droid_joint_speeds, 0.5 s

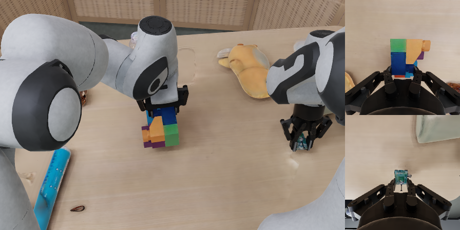R joints -21 13 2 -142 -7 136 -55, 361 -381 54, -34 3 -94, -3 -100 -2, 31. L joints 4 23 -32 -126 18 144 94, 488 -21 95, -1 -3 -100, -2 100 -3, 55. Camera -152 37 1078, 53 -7 -84, -13 -99 0

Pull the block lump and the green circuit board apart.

[0.00, 0.04, -0.01, 0.00, -0.01, 0.04, 0.01, 1.00, -0.04, 0.06, 0.05, 0.00, 0.05, 0.06, -0.03, 0.82]
